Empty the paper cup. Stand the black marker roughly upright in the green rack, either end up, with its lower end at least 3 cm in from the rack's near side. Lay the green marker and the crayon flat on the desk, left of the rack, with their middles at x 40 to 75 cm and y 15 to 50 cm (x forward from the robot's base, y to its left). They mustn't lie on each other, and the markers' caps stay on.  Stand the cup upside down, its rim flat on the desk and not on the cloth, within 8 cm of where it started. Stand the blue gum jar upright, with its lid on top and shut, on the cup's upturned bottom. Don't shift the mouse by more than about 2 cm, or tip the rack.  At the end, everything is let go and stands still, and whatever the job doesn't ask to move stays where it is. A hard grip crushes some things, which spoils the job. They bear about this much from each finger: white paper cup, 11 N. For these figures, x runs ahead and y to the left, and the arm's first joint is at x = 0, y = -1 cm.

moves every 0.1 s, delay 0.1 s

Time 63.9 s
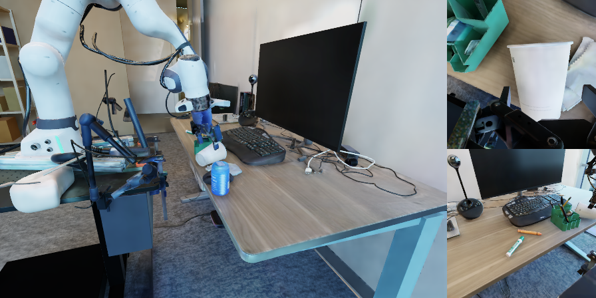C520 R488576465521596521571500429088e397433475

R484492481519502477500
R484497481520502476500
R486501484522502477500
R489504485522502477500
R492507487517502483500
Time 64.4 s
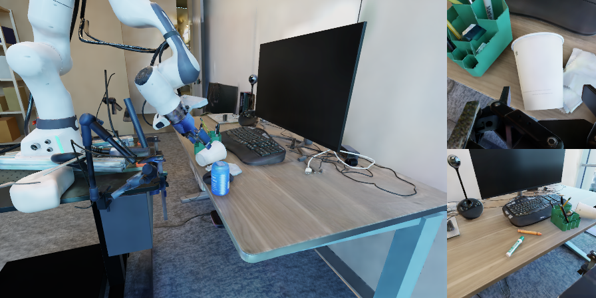C520 R483573462546577543569499428088e394429461

R494511490512502488500
R496514493506501495500
R497515496
R497515496
R498514495
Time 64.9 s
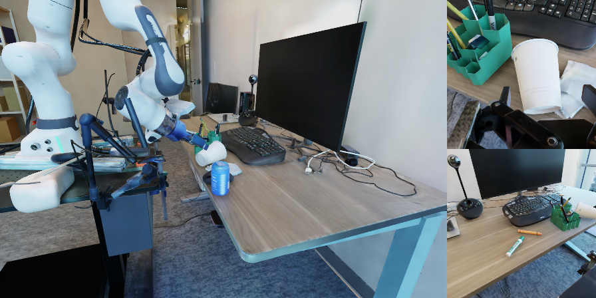C520 R482572460559559555569499427088e395430454

R498514494
R498514494
R499511495
R502507496
R503502497
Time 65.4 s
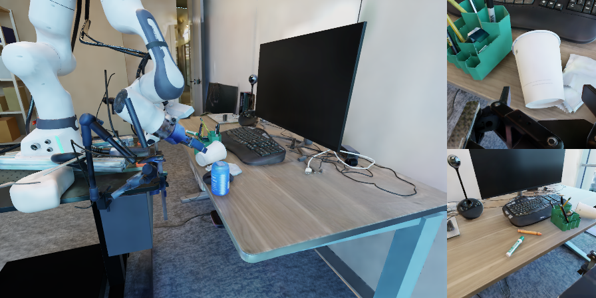C520 R480575459558560555568500427088e397431454

R503499499
R502498501
R500498502
R499499501
hold
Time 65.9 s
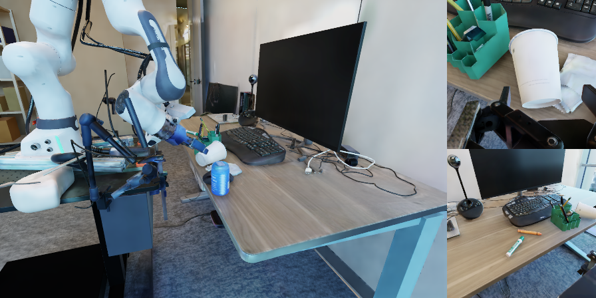C520 R481576459558560554568500427088e398432454

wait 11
R503507505500497500500
R507514509500493499500
R513521515500493499500
R518528519499493500500
R519529519499494500500
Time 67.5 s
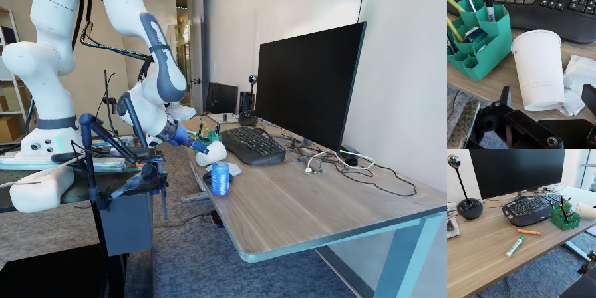C520 R482577461558559556569501428088e400434454

R519526517499495500500
R518522513499497499500
R517519510
R514514507
R511511504
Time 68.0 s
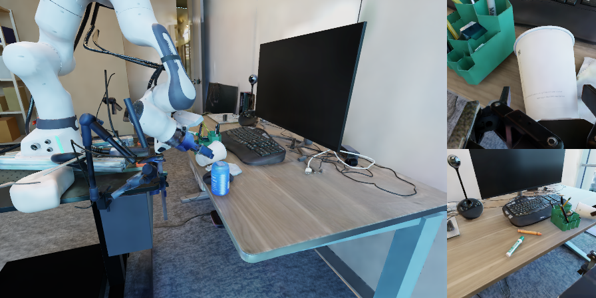C520 R486583466555560558572502431088e406439456

R508508503
R507506502
R506506502
R506506502
R505506502
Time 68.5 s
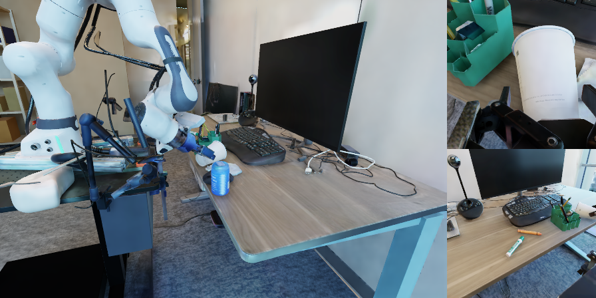C520 R488584466555560558572501431088e407440457

R504505501
R502503500
hold
hold
hold
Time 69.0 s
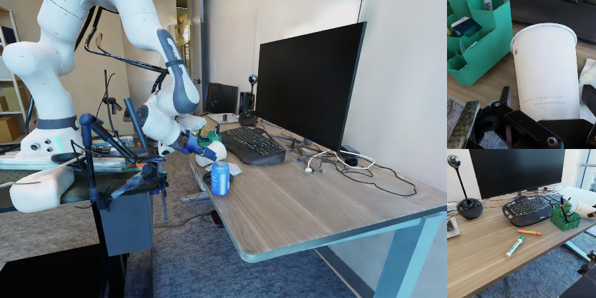C520 R489586467555560558573500432088e408442457

R499498499
R499498499
R499498499
R499498499
R499498499
R499498499
R499498499
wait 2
R499498501
R499498501
R499498501
R499498501
R499499501
R498500501
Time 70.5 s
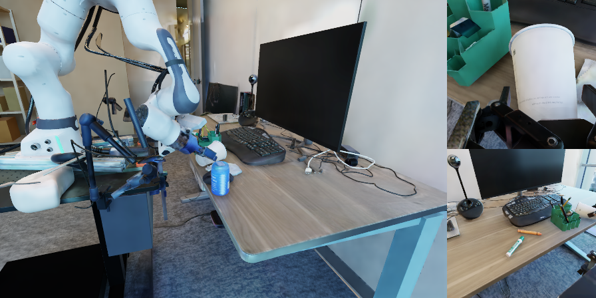C520 R489586467555560558573500431088e408442457

R498500501
R498500501
hold
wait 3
R500500500500500500481
R500500500500500500481
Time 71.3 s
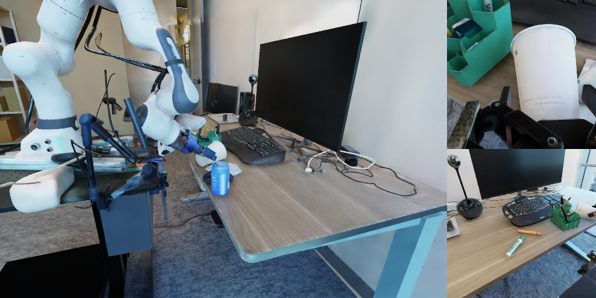C520 R489586467555560558573500431087e408441457

R500501500500500500484
R500501500500500500494
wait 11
R500489500
R500477500
R500469500499499500500
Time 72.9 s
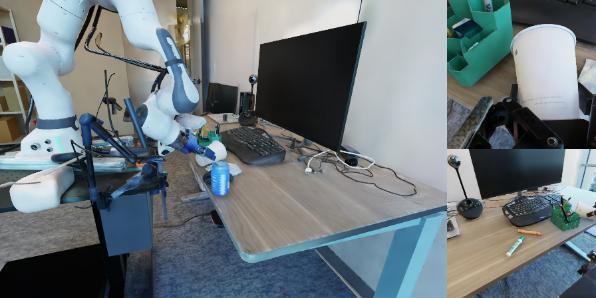C520 R489585467555559558573500431070e407441457

R499464499498498499500
R498468499494494497500
R497473499491490495500
R497479498483482488500
R498483498477474482500
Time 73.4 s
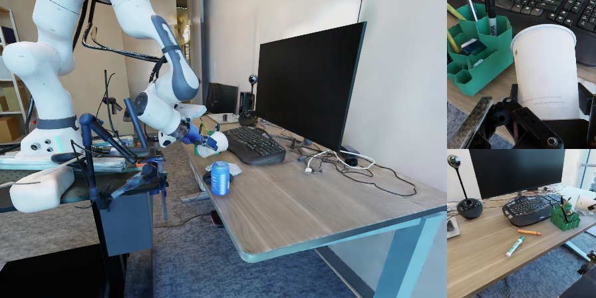C520 R490576467556558559575494434070e402436456

R500485498472468476500
R502485499469464473500
R506486499467461471500
R509486500467460470500
R513487501467460470500
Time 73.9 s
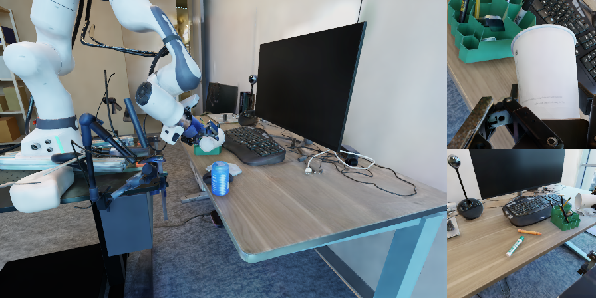C520 R490570467552560561585454473070e399432457

R515488501467459469500
R516490501468459469500
R517492502468458469500
R517493502469458469500
R518495502469458469500
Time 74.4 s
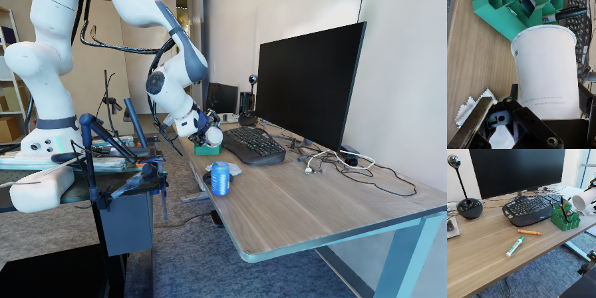C520 R495565469546564562551424540070e398432458

R518497503470458468500
R519499503470457468500
R518502504471456468500
R518505504471456468500
R518509505472456468500
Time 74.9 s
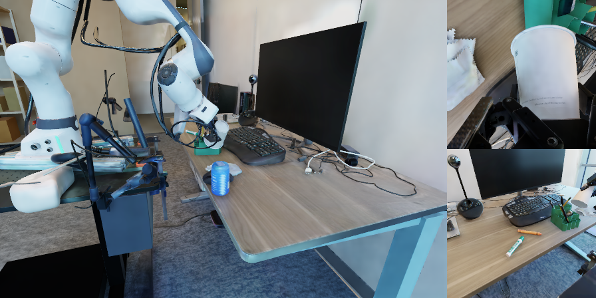C520 R499562471541566563488436576070e398432460

R517511506473455468500
R516512507474456469500
R515512508476457470500
R513514509479463474500
R511515510482468478500
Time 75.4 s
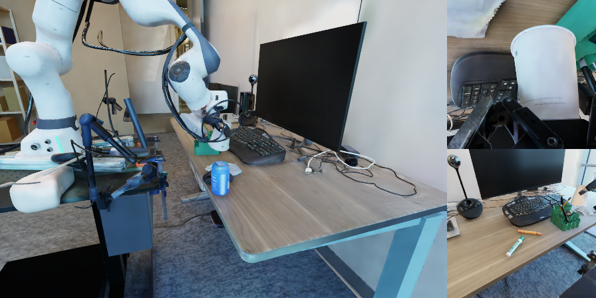C520 R503563474535569563430476567070e400434461

R509516510486476484500
R507516509489482489500
R507513506492489494500
R508511502493493497500
R508508500495496498500
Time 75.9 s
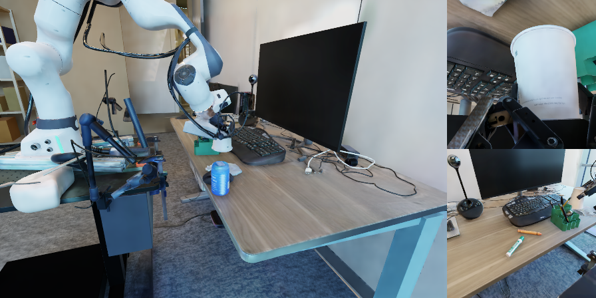C520 R503565478533570563413496549070e402436462

R508507498495497499500
R508506498495498499500
R507506498496498500500
R506506499496498500500
R504505500
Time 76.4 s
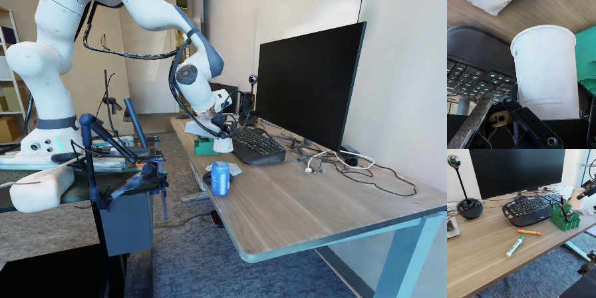C520 R504566478532571562412499547070e403436463

R503504499
R501501499
R500500498
R499498498
R499498499
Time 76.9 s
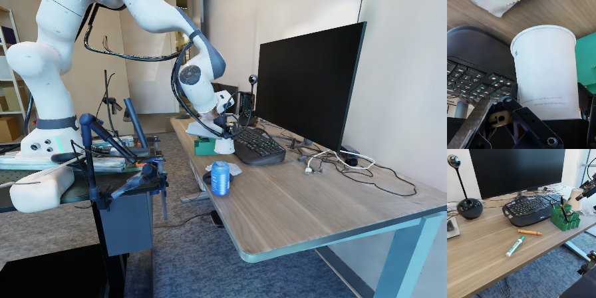C520 R505568478532573561411500546070e404438464

R499498501
R499498502
R499498502
R499498501
R499498500
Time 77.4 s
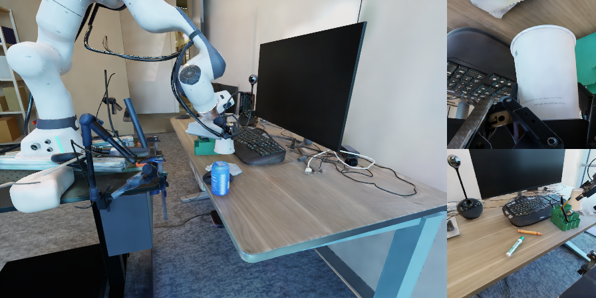C520 R505568478531573561411500546070e404438464

R499498500
R499498500
R499498501
R499498501
R499498501
R499498501
R499498501
R499498501
R498499500
R498500500
R498500500
R498500500
R496507503
R495514506
R494520508
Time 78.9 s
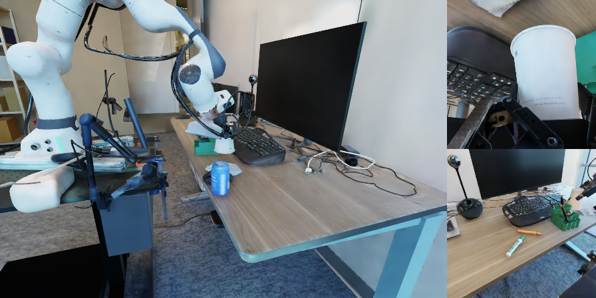C520 R505568478531573561411499546070e404438464

R496525510
R499526508
R501526506500501498500
R503525503
R504523502
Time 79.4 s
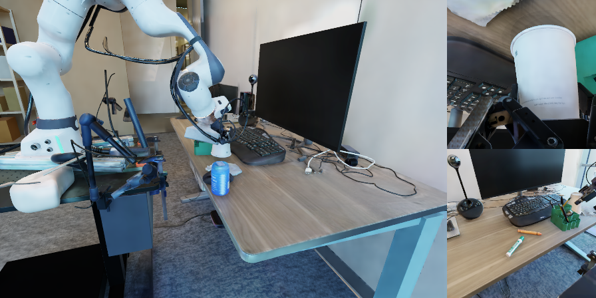C520 R502573481530573562411497546070e406439464

R506518501
R507514500
R509510499
R510508498499501497500
R510508498499501497500
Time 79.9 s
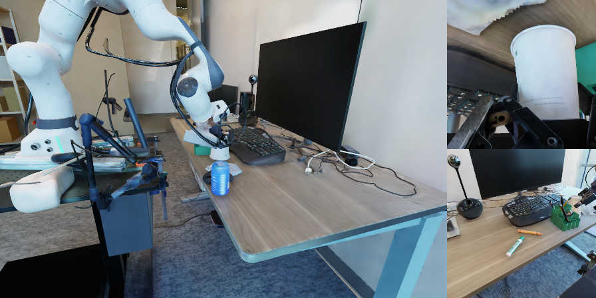C520 R501576482529573562411497546070e407441465

R510508498499501497500
R509508498
R506507498
R504505499499500499519
R502502499500500500519
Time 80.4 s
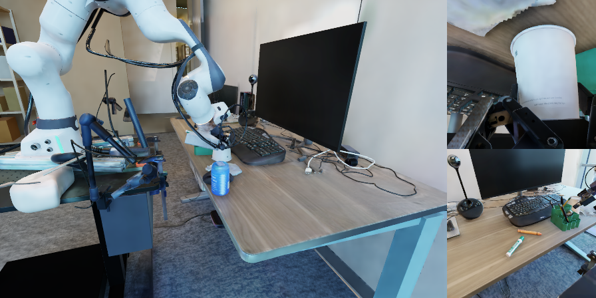C520 R503578481531572562411499546071e408442465

R502501499500500500516
R500500500500500500507
hold
R499498501
R499498500
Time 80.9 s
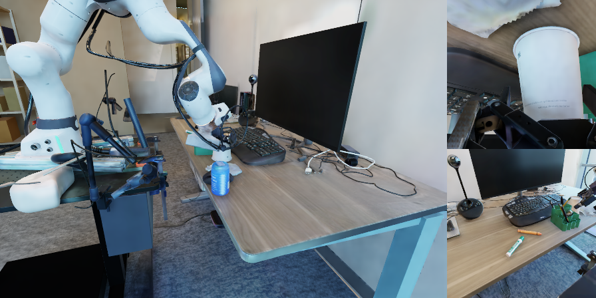C520 R504579481532572562411499546088e409443464

R499498500
R499498500
R499498500
R499498500
R499498500
R499498500
R499498500
R499498500
R499498500
R498498500
R498499500
R498499500
R498500500
R498500500
R498500500
R498500500
R498500500
R498500500
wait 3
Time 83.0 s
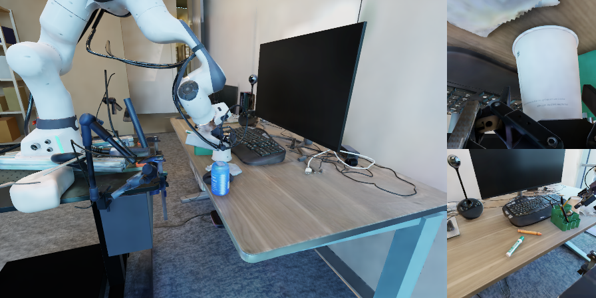C520 R503578481532572562411499546088e409442464

hold
R498488496
R495476491
R494462484497500502500
R493453479495501505500
R493451463488502509500
R494454450482503513500
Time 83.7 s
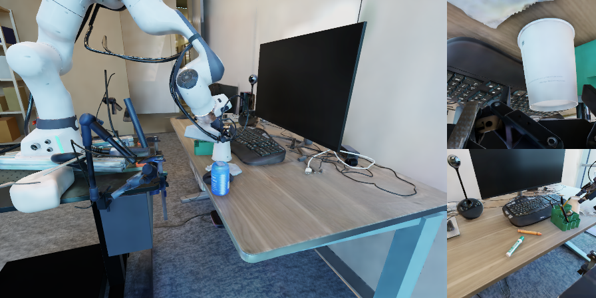C520 R503569476530575559411500546088e404437463

R495464433478504515500
R497473422477505515500
R499484414477505515500
R502491409477505515500
R504497411477505515500
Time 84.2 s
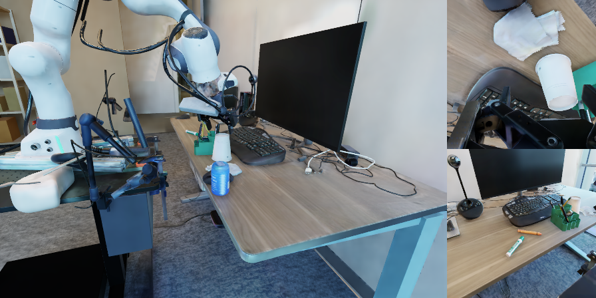C520 R500556449519592535413499550088e396430461

R506501414476505516500
R508506426477504515500
R510509437478504515500
R511510454483503512500
R511510466487502510500
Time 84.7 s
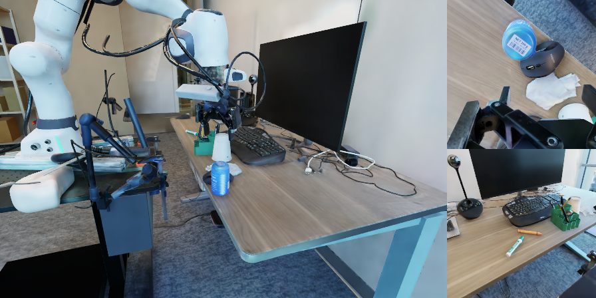C520 R499554419506599510417500555088e399433460

R510508479491501507500
R508506487494501505500
R507504493496501504500
R506502496497500504500
R505501497497500504500
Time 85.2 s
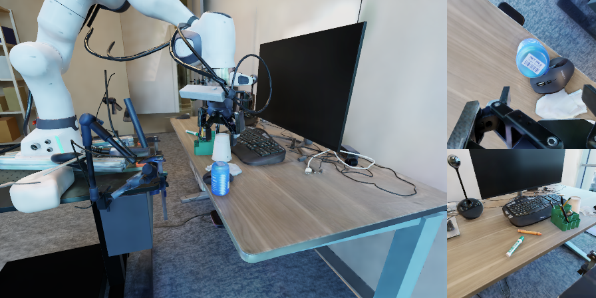C520 R500556413503600503417501556088e404437462

R505501497497500504500
R505502497497500503500
R504503498
R502502498
hold
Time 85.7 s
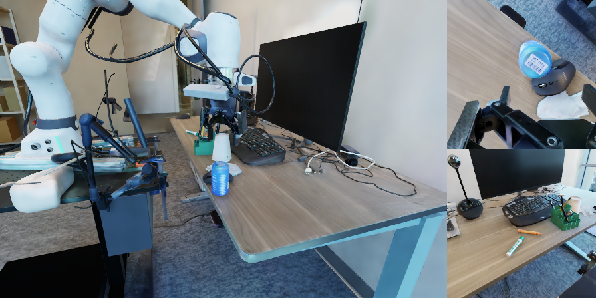C520 R501556413500600500417499556088e405439463

hold
R499498500
R499498501
R499499502
R499499502
R499499502
R499499502
R499499502
R499499502
R499499502
R499499502
R499499502
R499499502
R498500502
